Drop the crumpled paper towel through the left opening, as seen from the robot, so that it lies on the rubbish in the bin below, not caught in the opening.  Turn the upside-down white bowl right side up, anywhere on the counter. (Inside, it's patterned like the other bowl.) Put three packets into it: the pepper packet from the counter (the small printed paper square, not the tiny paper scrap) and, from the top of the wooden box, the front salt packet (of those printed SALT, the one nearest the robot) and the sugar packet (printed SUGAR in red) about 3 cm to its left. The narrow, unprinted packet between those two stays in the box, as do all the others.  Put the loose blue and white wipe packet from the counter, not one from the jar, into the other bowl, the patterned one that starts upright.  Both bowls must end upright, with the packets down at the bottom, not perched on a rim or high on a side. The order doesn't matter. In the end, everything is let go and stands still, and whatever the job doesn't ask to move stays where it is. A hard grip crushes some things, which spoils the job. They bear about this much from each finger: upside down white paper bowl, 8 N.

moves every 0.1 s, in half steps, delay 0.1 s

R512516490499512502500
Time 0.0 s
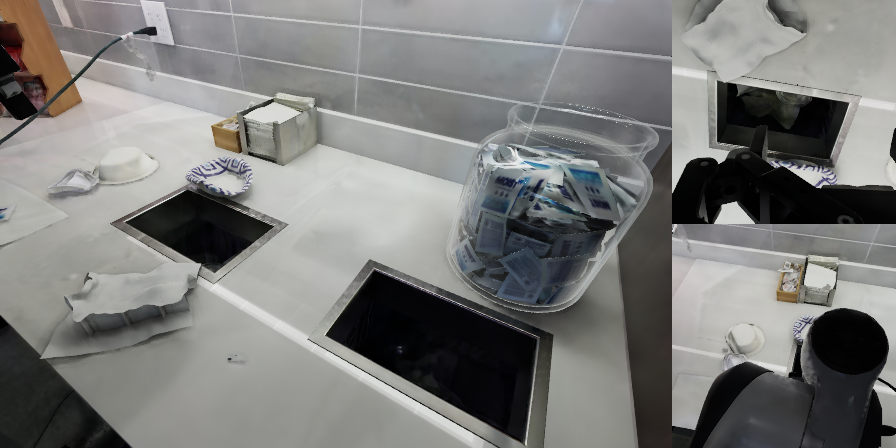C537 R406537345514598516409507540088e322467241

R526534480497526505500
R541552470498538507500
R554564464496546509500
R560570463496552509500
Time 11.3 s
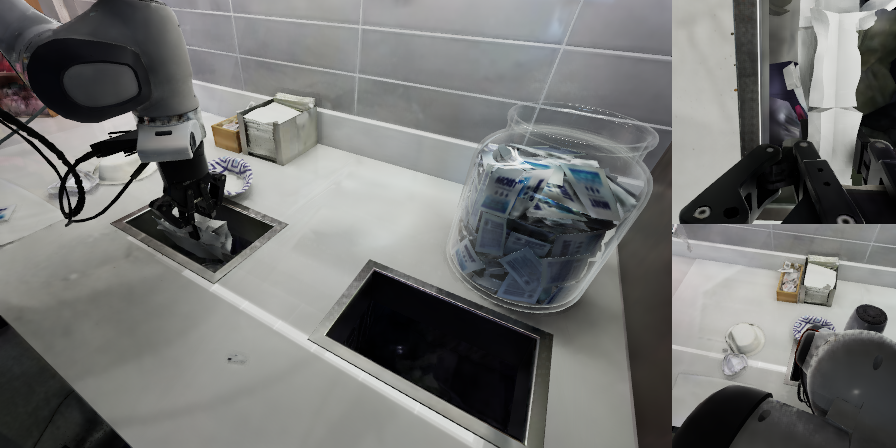C537 R443596366500600499552501585029e375456304

R498506515502502499540
R498506515502502499540
R497506513502502501535
R498504509501500502526
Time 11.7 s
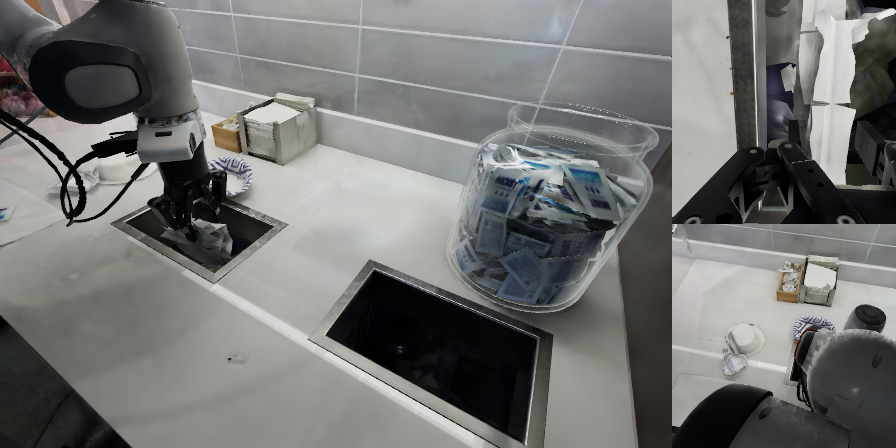C537 R443596367501600500553500585050e376456304

R500504506501500502517
R499502504501500502507
hold
hold
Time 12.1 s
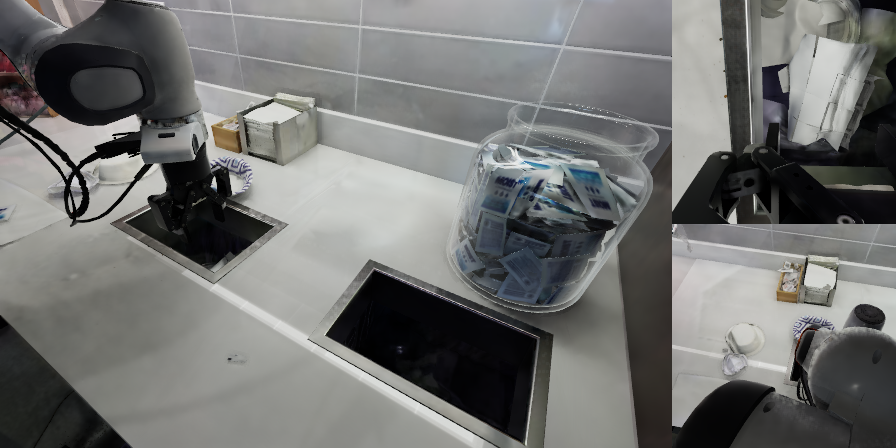C537 R443597368500600500553500585072e377457305

R496498501
R498498499
hold
hold
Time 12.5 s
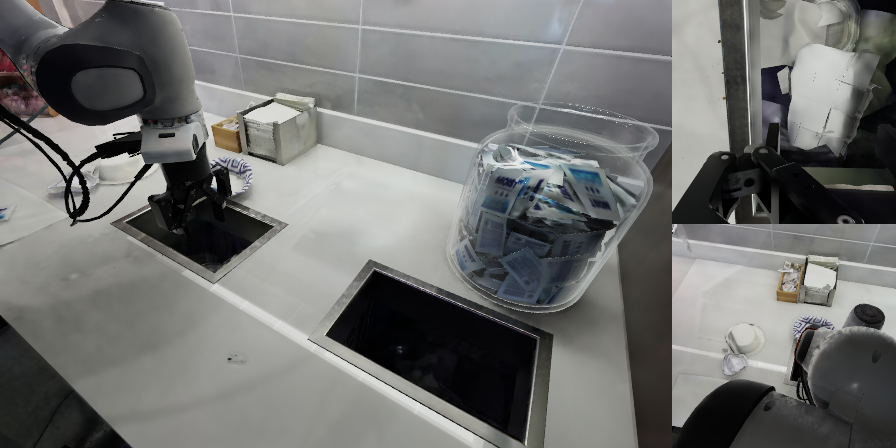C537 R443597368500600500553500585072e377457305

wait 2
R499498496
R499498496
R499498496
R499498496
R499498496
R499498496
hold
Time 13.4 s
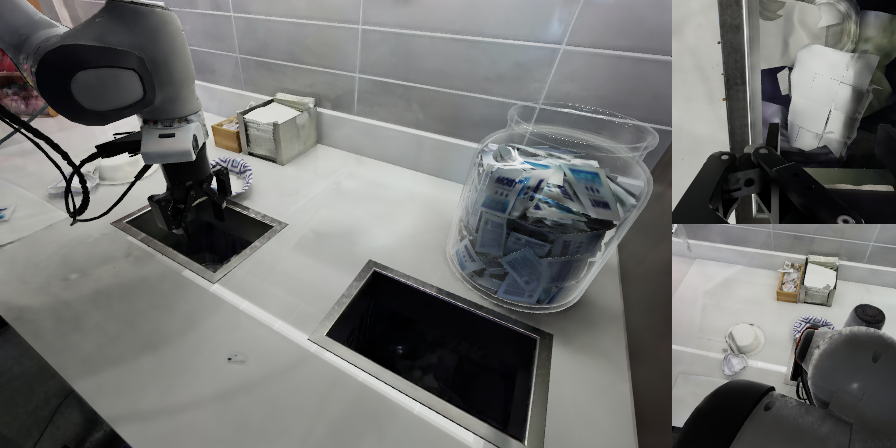C537 R443597368500600500553500585072e377457305

hold
hold
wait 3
R486478502500496500500
R472460504500490500500
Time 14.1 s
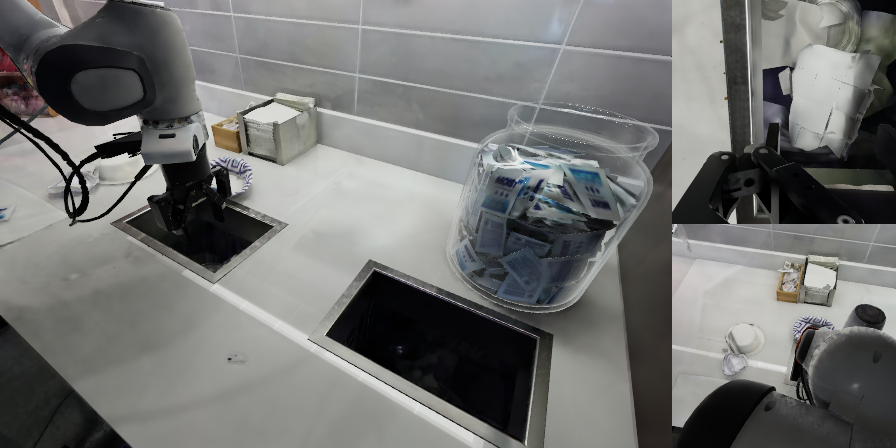C537 R442597368499600500552501585072e376457305

R444460507501484498500
R421468507501478498500
R404482504501476498500
R392492501499476498500
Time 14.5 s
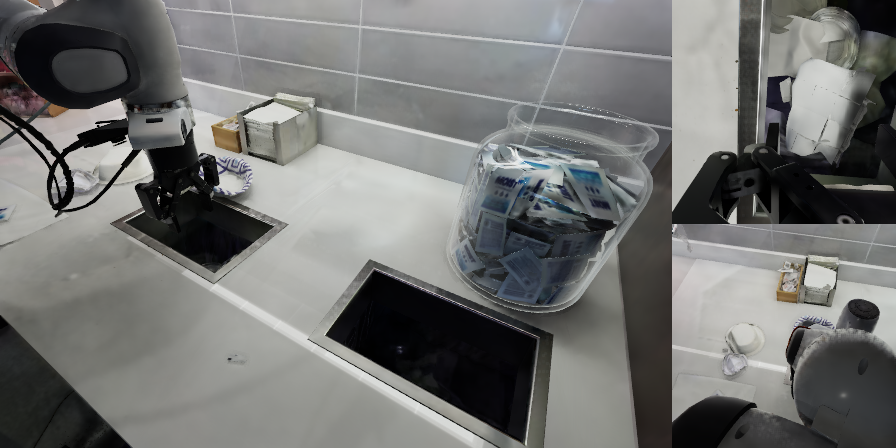C537 R436592370499600500545500589072e372455303

R393496503501476498500
R397496503501476498500
R400496505503476497500
R400496507503474497500
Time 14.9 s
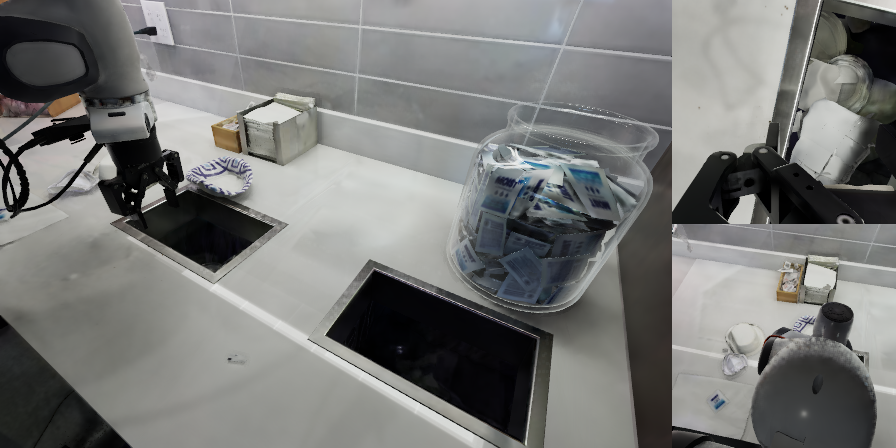C537 R420592371498600498534502594072e365452300

R403498508505474496500
R403498510505474496500
R403498510505476496500
R406498512507476494500
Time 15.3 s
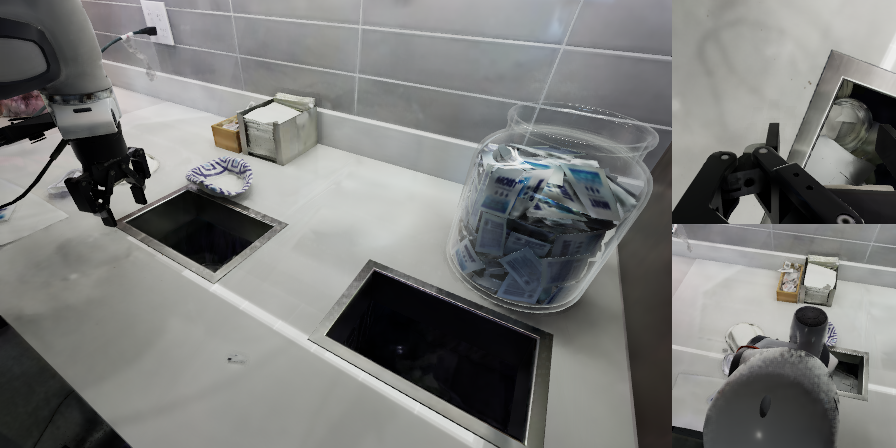C537 R406591372498600498521503598072e358451297

R406498512507476494500
R406498512507474496500
R406496512507476496500
R406496512507476496500
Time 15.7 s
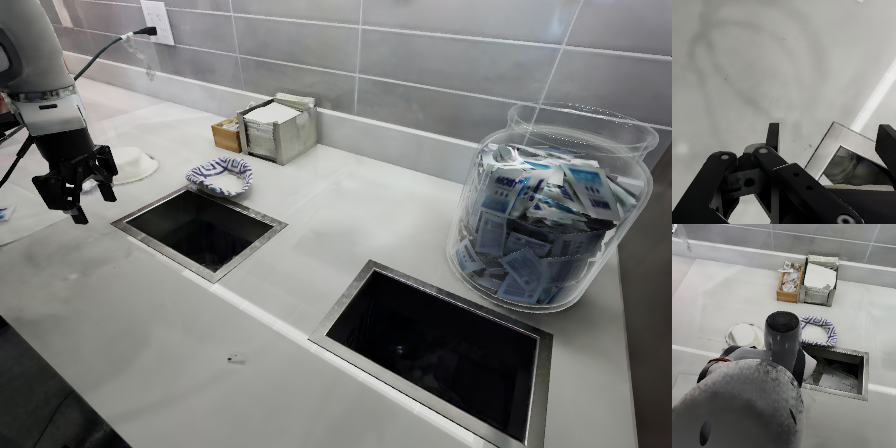C537 R391591374498600497508503600072e353450294

R406496512507474496500
R408498513505474496500
R406498513505474496500
R406498513506476498500
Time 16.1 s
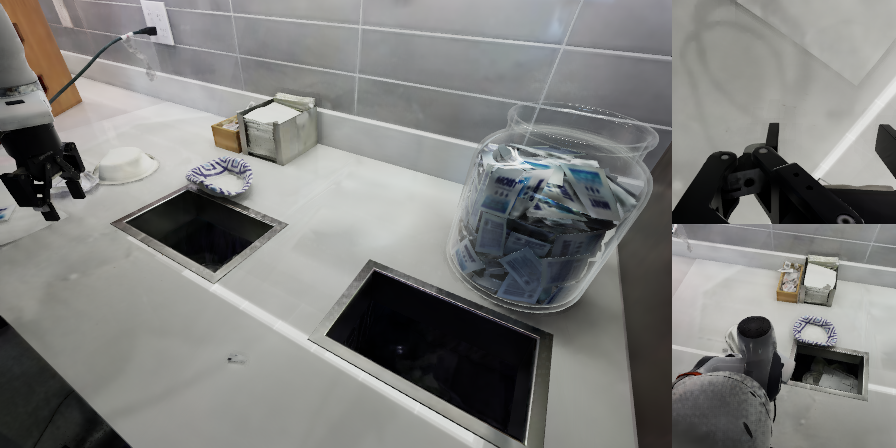C537 R376591376499600497495503600072e349450292

R406498513506476498500
R406498513506476498500
R404498514506474498500
R406498513506476498500
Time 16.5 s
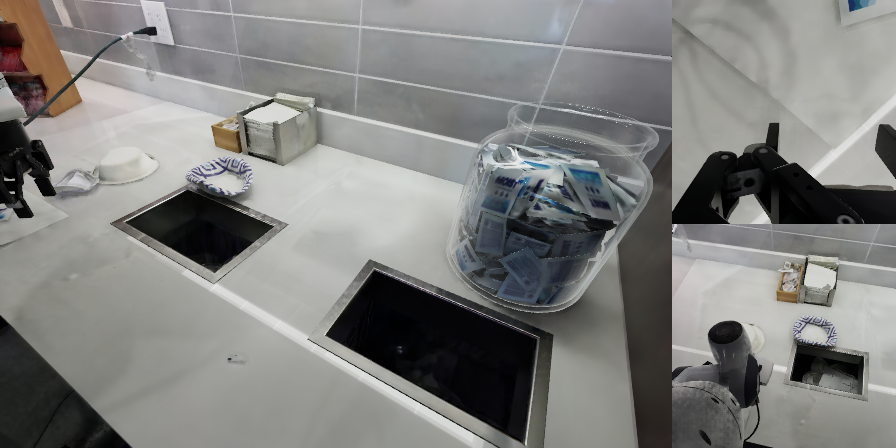C537 R362591377499600497483502598072e346450291

R408498513506476498500
R416498513506478498500
R425496514506482498500
R436496518506486500500
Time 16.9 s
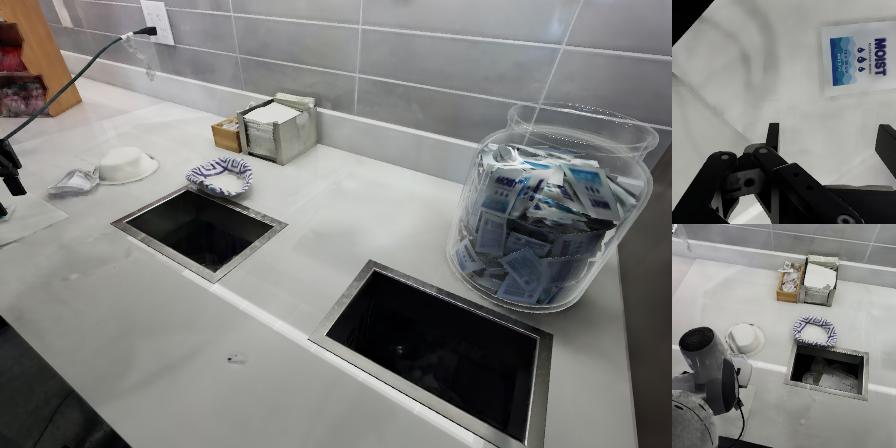C537 R349591378500600497470503595072e344450290

R451496518506492500500
R459496517506494500500
R464498518506496500500
R465498518506496500500
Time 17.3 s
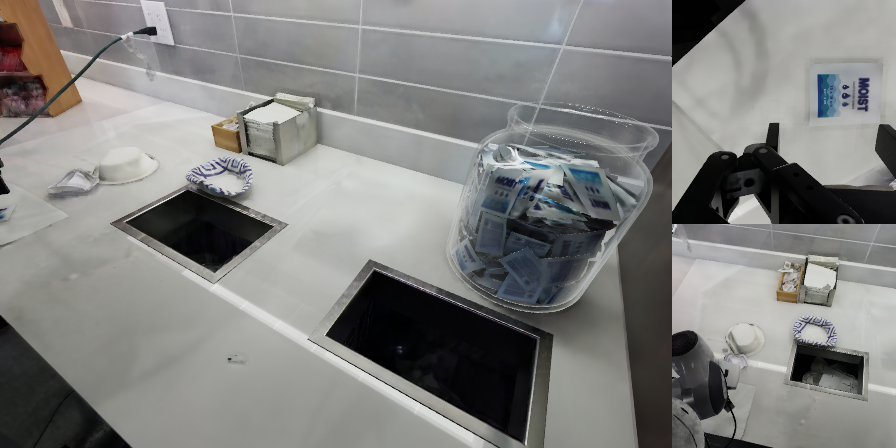C537 R342591378501600498463502593072e343450290

R467498517506496500500
R467500517504498501500
R469500517504498501500
R467502517504498501500
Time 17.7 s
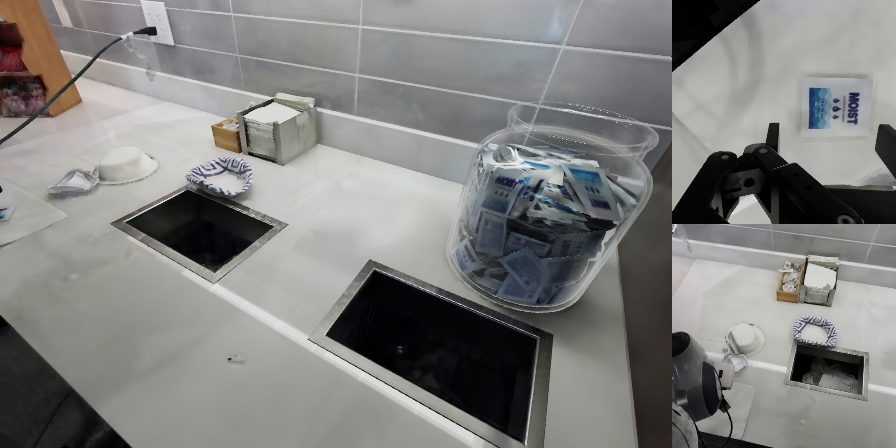C537 R339591379501600498460502592072e343450289

R473502516
R477504515
R483504513
R485504514
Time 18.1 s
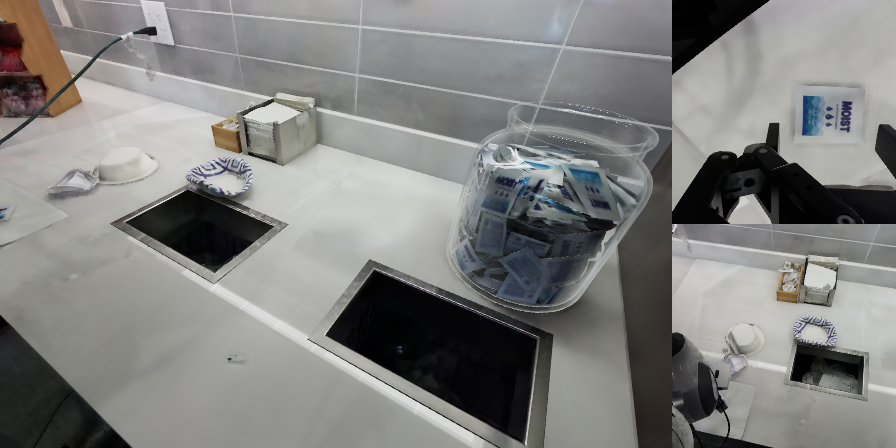C537 R337590379501600499458502591072e342450289

R485504514
R485504514
R487504514
R492506510
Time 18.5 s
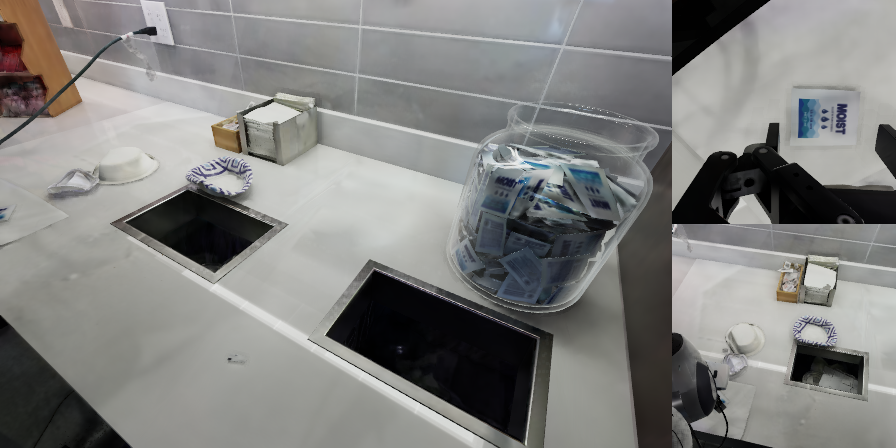C537 R336590380501600499459501591072e342450290

R500504506
R505504503
R507500502
R506500500
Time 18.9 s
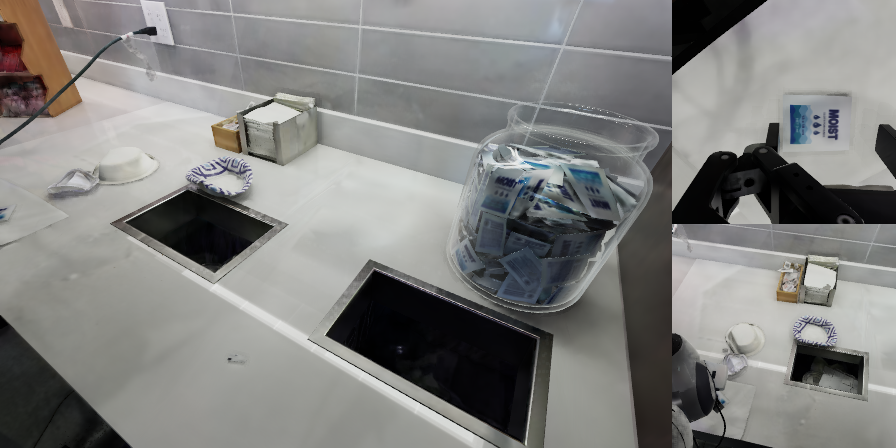C537 R335591381500600500460500592072e343450291

hold
hold
hold
hold
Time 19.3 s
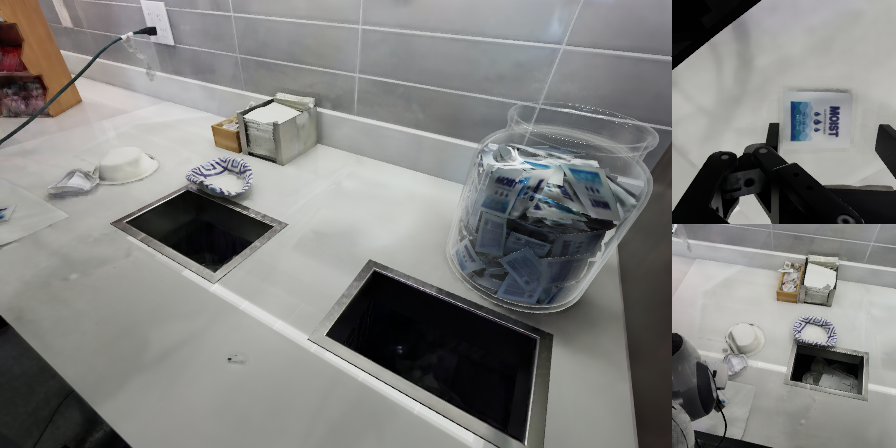C537 R335591381500600500460500592072e343450291

R503512497
R505522495500498500500
R504528493
R504532493
R506530492
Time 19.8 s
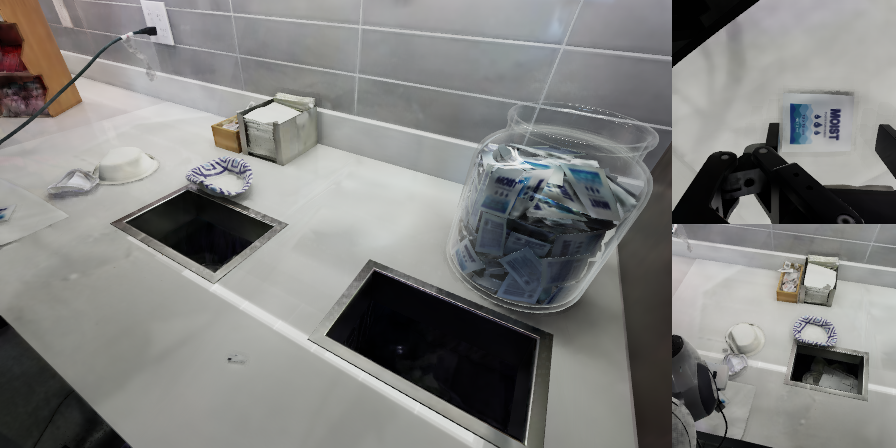C537 R335593381500600500459500591072e344450293

R507528494
R507522496
R509520495
R509520495
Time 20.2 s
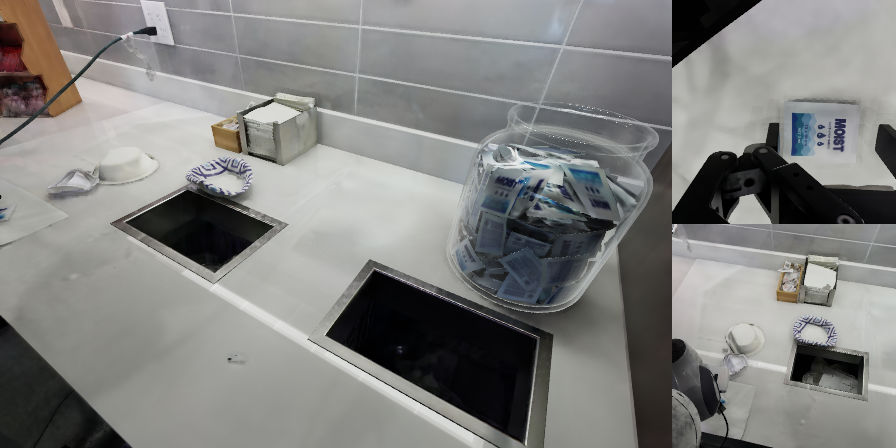C537 R335596381500600500459500591072e345451296

R511522495
R511518495
R509512495
R510508497
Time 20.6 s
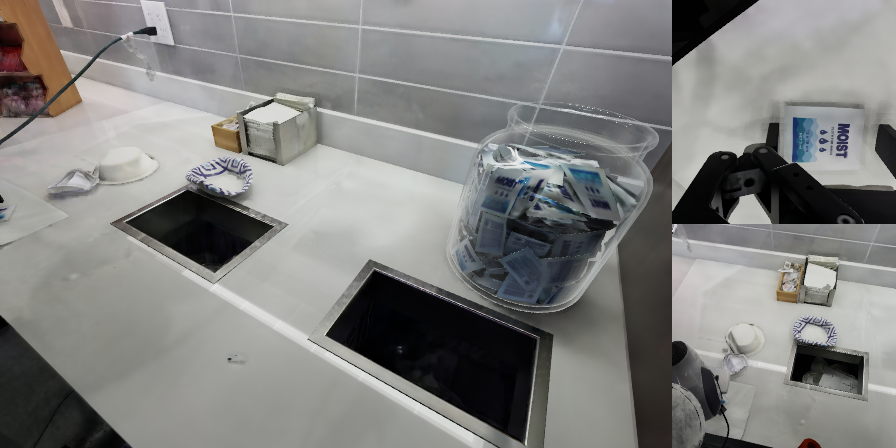C537 R335598381500600500459500591072e346451299

R510504497
R510504497
R510502497
R507502496
R505502496
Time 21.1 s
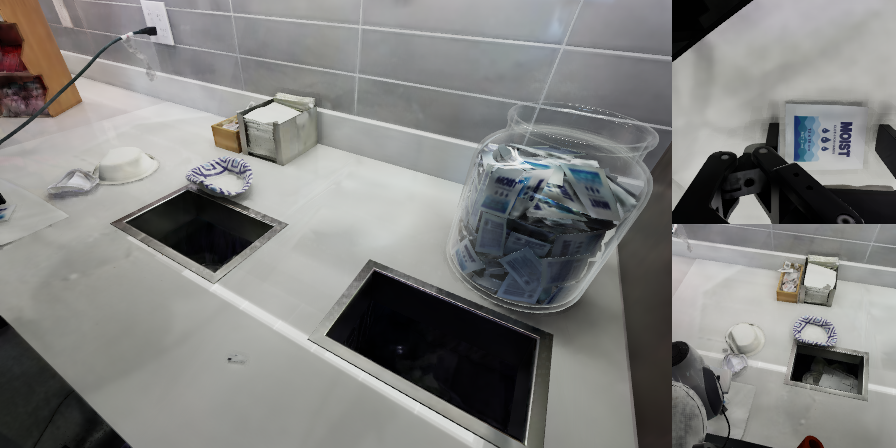C537 R336599381500600500459500591072e346451299

R501502496
hold
hold
hold
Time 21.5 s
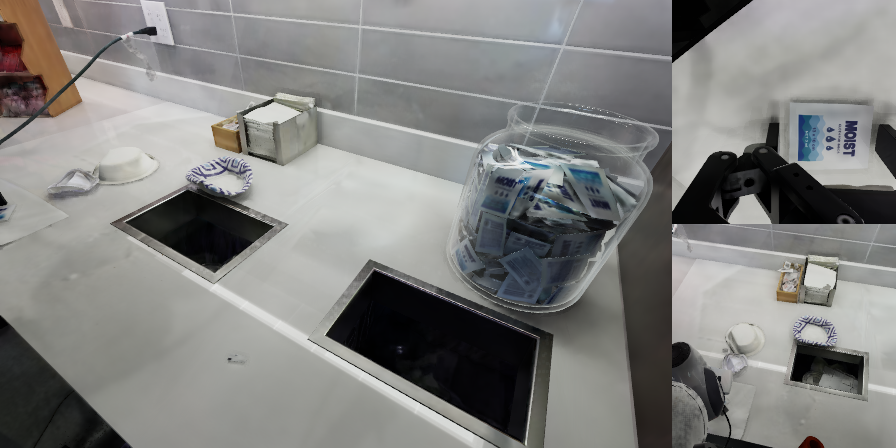C537 R336599380500600500459500591072e347451299

hold
R501498502500498500460
R501498502500498500460
R501498502500498500460
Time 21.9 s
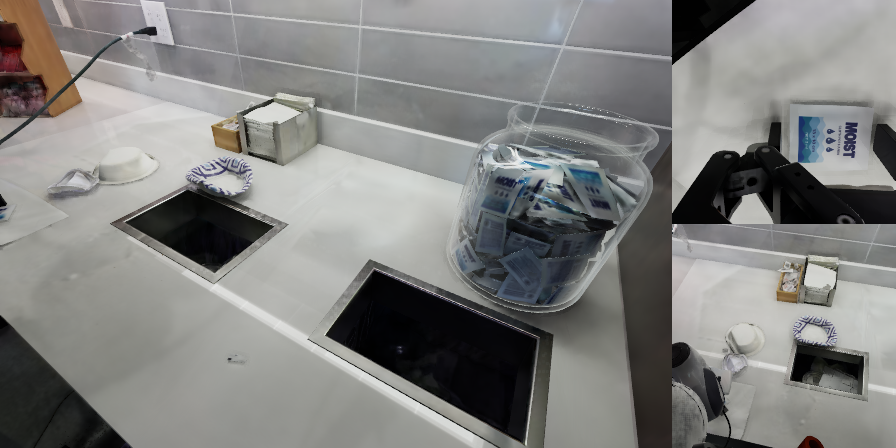C537 R336599380500600500459500591064e346451299

R501500498500498500460
R501502498498500501460
R501502498498500501460
R501502498498500501460
